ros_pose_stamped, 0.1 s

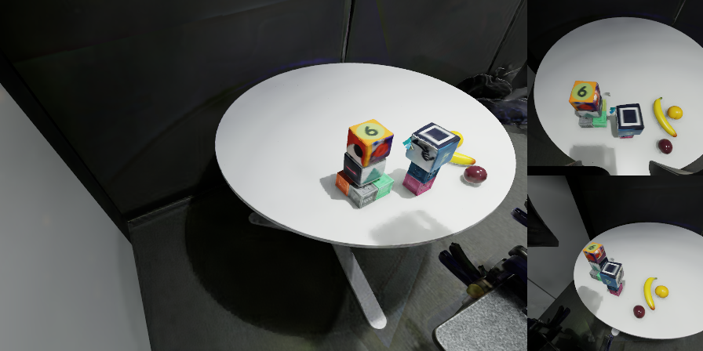R 357 6 408, 78 1 -63, 2 -100 1, 74. Camera 150 541 654, 66 -23 -72, -42 -90 -9
pose: {position: {x: 0.3571, y: 0.0062, z: 0.4080}, orientation: {x: -0.903, y: -0.009, z: -0.429, w: 0.001}}
gripper: {position: 0.0739}

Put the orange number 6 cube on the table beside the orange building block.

pose: {position: {x: 0.3920, y: 0.0224, z: 0.3759}, orientation: {x: -0.914, y: 0.003, z: -0.406, w: -0.004}}
